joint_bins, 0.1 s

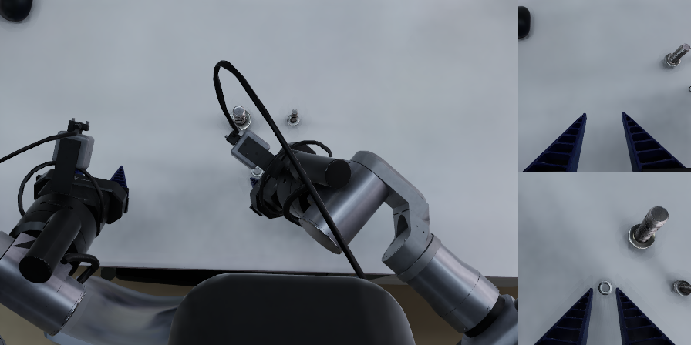R joints -24 -24 41 -103 -30 66 -96, 342 -1 22, 30 46 -84, 84 -55 0, 32. L joints 13 41 -15 -140 13 66 61, 324 226 119, 65 -12 -75, -18 -98 0, 48. Camera 132 -5 1137, 18 0 -98, 3 -100 0

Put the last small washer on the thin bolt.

128 128 128 130 128 127 127 78 128 128 128 128 128 128 128 120
